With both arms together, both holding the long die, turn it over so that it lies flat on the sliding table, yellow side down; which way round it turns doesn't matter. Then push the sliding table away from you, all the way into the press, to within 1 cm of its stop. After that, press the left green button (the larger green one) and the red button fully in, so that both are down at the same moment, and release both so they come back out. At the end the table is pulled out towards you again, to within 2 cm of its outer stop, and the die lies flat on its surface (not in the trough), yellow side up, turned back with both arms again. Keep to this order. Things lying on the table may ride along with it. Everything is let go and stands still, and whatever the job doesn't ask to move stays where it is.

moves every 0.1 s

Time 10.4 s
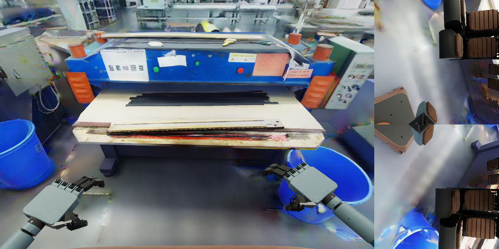C540 R591656337501600507508507401115e596634231 L417655321500600506492494600113e441628225 E500539

B519497499
B519498499
B519498499
B519498499
B519497500
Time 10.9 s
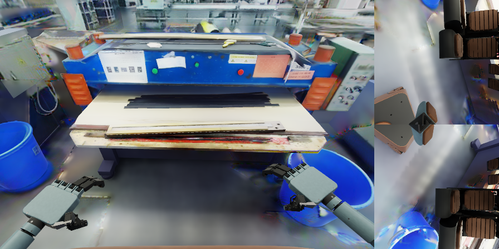C539 R589651338501600507508507401115e593629233 L415650324500600506493494600113e438623228 E500539

B519497500
B519497499
B519497499
B519498499
B519498499
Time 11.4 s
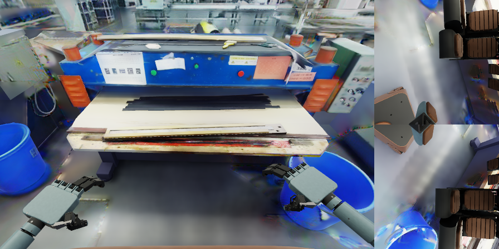C539 R589651336501600507507507400115e592629231 L415650323500600506493494600113e438623227 E500539

B519498499
B519498500
B519497500
B519497499
B519497499
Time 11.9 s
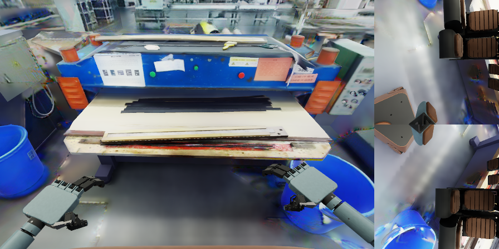C539 R585653338501600507508507401115e589631233 L411652323500600506493494600113e434625227 E500539

B519497499
B519498499
B519498499
B519498500
B519498500
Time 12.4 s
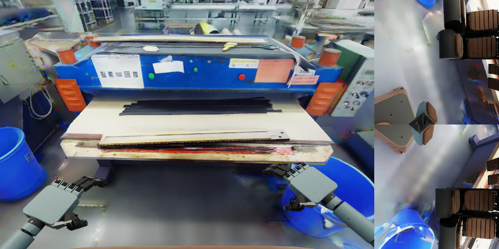C539 R587652337501600507507507400115e590630232 L412652323500600506493494600113e435624227 E500539

B519497499
B519497499
B519497499
B519497499
B519498500
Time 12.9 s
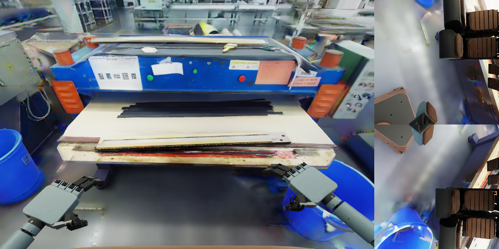C539 R588652340501600507509507401115e593630235 L414651324500600506492494599113e438624228 E500539

B519498500
B519498499
B519497499
B519497499
B519497499
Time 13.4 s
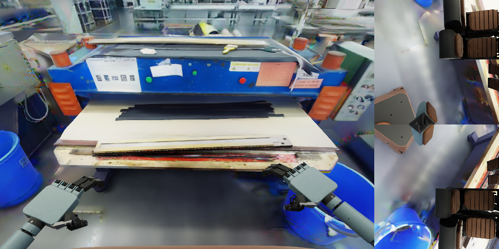C540 R590652337501600507508507401115e593630232 L415651322500600506492494600113e439624226 E500539

B519498499
B519498500
B519498500
B519497499
B519497499
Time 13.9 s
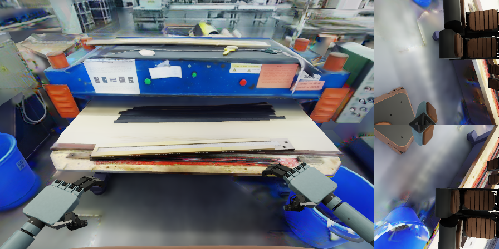C540 R586653339501600507507507401115e589631234 L411652325500600506493494600113e434625229 E500539

B519497499
B519498499
B519498499
B519498500
B519497500
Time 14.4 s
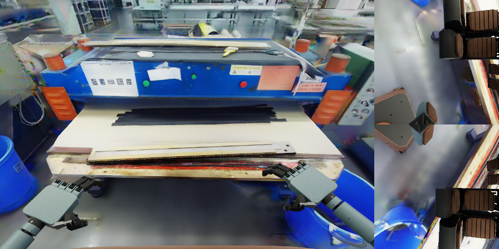C539 R590650339501600507508507401115e594628234 L415649324500600506492494600113e439622228 E500539

B519497499
B519497499
B519498499
B518498499
B518498499
